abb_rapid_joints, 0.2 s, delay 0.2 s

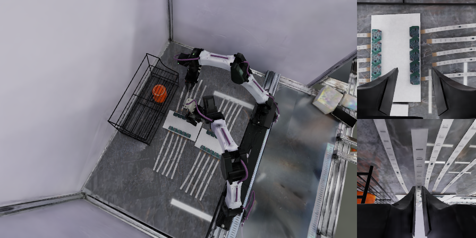R joints -2 143 125 -75 -14 81, 468 -244 41, -4 25 -97, -99 -12 1, 8. L joints -53 129 101 -28 -39 -42, 391 -68 77, 76 3 -65, 3 -100 -1, 58. Camera 305 291 1142, 12 -28 -95, -91 -42 1
T_ROB_R: MoveAbsJ [-1.8,143.2,125.2,-75.1,-14.0,81.4], vmax, fine, tool0;
T_ROB_R: g_MoveTo 8.2;
T_ROB_L: MoveAbsJ [-53.1,129.0,101.1,-28.0,-38.9,-42.1], vmax, fine, tool0;
T_ROB_L: g_MoveTo 58.4;

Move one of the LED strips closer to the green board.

T_ROB_R: MoveAbsJ [-1.8,143.8,126.2,-75.5,-14.0,81.2], vmax, fine, tool0;
T_ROB_R: g_MoveTo 0.0;
T_ROB_L: g_MoveTo 59.6;
